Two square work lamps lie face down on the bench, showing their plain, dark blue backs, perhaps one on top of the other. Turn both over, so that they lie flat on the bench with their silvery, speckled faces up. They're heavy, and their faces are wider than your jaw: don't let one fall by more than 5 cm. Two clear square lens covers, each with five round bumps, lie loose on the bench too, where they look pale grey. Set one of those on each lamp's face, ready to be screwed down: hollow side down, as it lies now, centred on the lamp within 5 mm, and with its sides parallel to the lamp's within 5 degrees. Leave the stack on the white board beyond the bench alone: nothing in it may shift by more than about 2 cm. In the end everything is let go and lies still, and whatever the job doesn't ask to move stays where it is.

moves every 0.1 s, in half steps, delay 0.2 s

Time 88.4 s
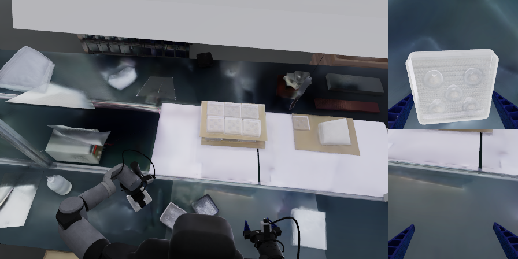C561 R581816303492554584599500510104e600735193 L432837333505600493561491421102e397736293

L502480501500500500494
L502460499500500500504
L523442501
L543436496502502501500
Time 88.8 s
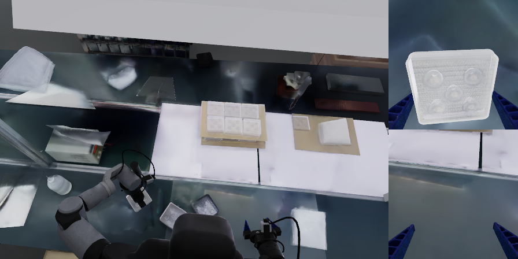C561 R581816303492554584599500510104e600735193 L432835332505600492561491422102e396735293

L561446491
L564460490502506499500
L562468489501506498500
L564476488
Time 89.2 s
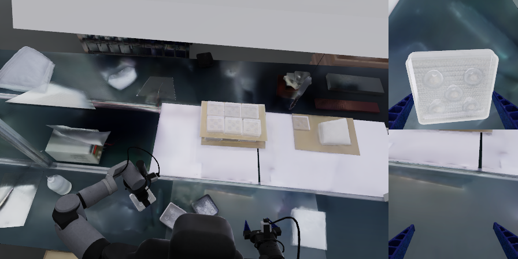C561 R581816303492554584599500510104e600735193 L440824330504600493561491421102e396731294

L569484485500504500500
L569488485500506500500
L569490487e537528517
L569494487502504501500e541532516
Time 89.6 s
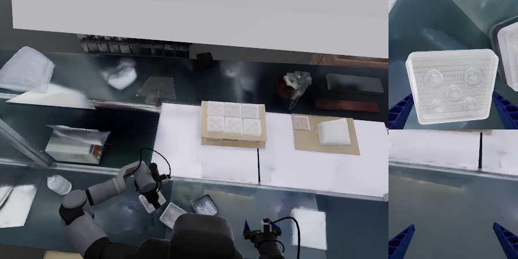C561 R581816303492554584599500510104e600735193 L454820327505600492559491420102e401734299

L572498484
L571498486501504498500
L571498486501506498500
L569498487
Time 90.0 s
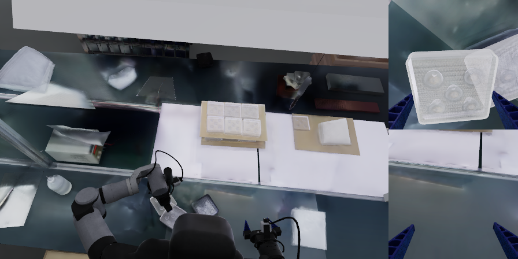C561 R581816303492554584599500510104e600735193 L468819324504600492557491419102e410739303

L569498487500504500500
L569498487
L567498487501502502500
L569498487501504502500
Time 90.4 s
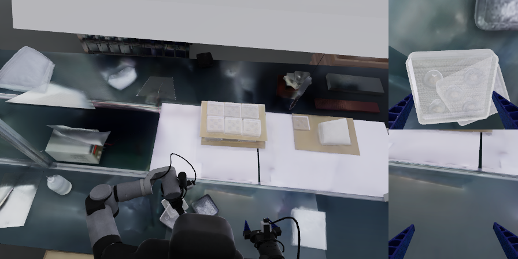C561 R581816303492554584599500510104e600735193 L483819320505600492555490417102e421743307

L569498487
L562498489
L538498492500502500500
L530498497e528486512
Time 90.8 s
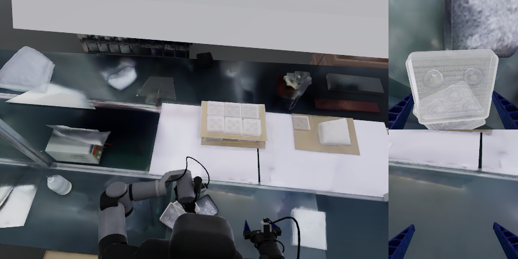C561 R581816303492554584599500510104e600735193 L495819317504600492553491416102e433745309

L533500495e530484513
L533498495502502501500
L524498497
L519498499
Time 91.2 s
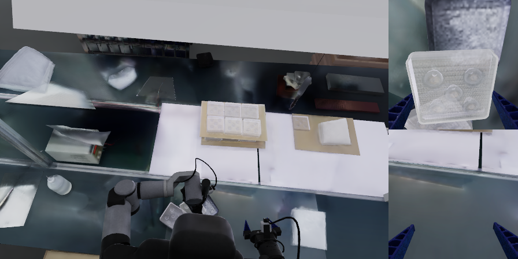C561 R581816303492554584599500510104e600735193 L504819315504600492553491415102e441744311

L515498500
L513498500
L513498500500502500500
L511498499e510486507
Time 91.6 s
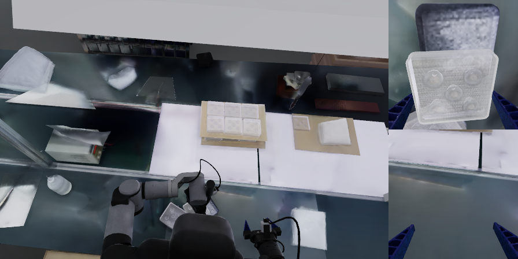C561 R581816303492554584599500510104e600735193 L508819315504600492552491415102e444744311

L511498499e508486507
L510498503
L506500500
hold
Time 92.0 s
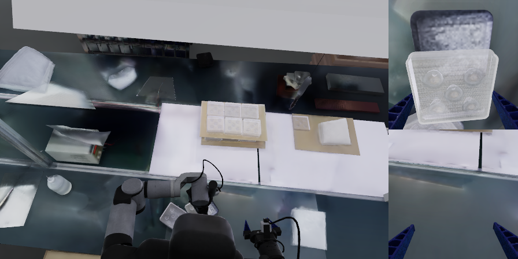C561 R581816303492554584599500510104e600735193 L511819314504600492551491415102e447742312

hold
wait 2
L517508511502500501490
L534518520
L539522524
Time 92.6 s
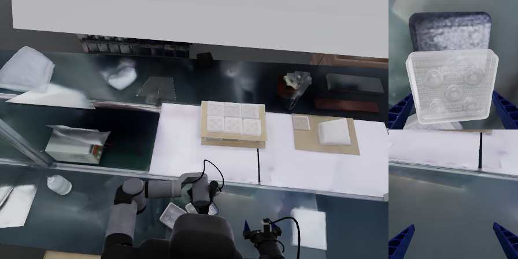C561 R581816303492554584599500510104e600735193 L511819314504600492551491415102e448742312

L536522525
L521518515
L505516506
L498512501
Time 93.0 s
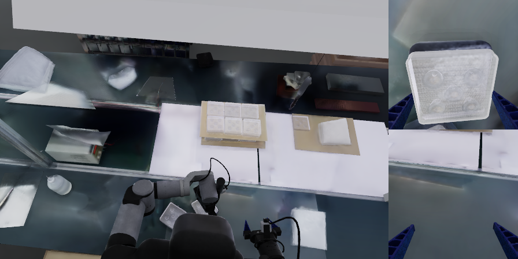C561 R581816303492554584599500510104e600735193 L519824318504600492551491415102e457743310

L499510498
L500506500498500499514
hold
hold
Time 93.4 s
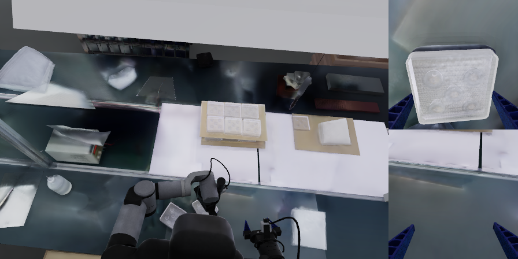C561 R581816303492554584599500510104e600735193 L519826319504600492552492415102e458743310

hold
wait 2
L501494498
L501488498
L500474500e497478511
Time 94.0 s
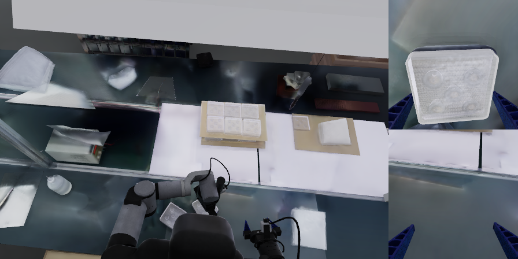C561 R581816303492554584599500510104e600735193 L519826319504600492552491415103e458743310

L499462502e495472515
L500432506
L499406502
L503436503
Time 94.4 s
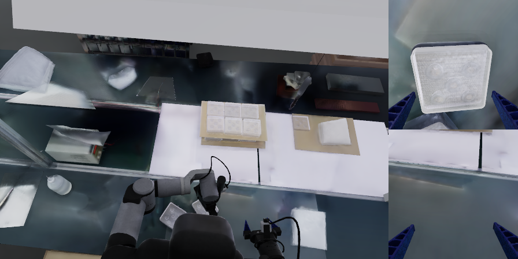C561 R581816303492554584599500510104e600735193 L519820318504600491552490415103e457740312

L503480503
hold
hold
hold
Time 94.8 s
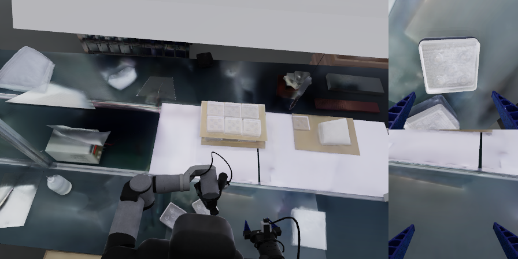C561 R581816303492554584599500510104e600735193 L520810319504600492552491415103e456735314

hold
hold
hold
hold
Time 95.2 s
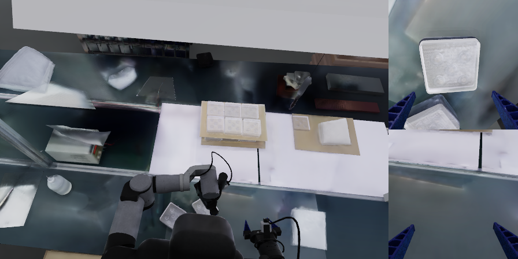C561 R581816303492554584599500510104e600735193 L520810319504600492552491415103e456735314

hold
hold
hold
hold
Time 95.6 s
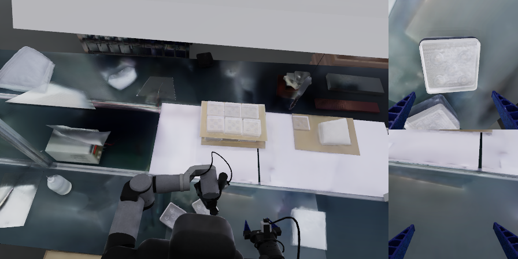C561 R581816303492554584599500510104e600735193 L520810319504600492552491415103e456735314

hold
hold
hold
hold
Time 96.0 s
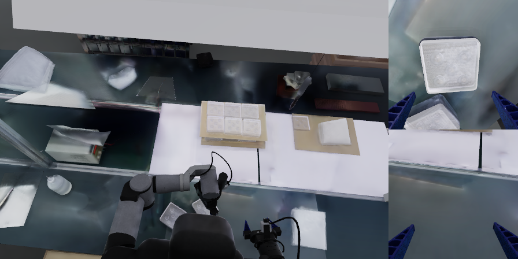C561 R581816303492554584599500510104e600735193 L520810319504600492552491415103e456735314

done
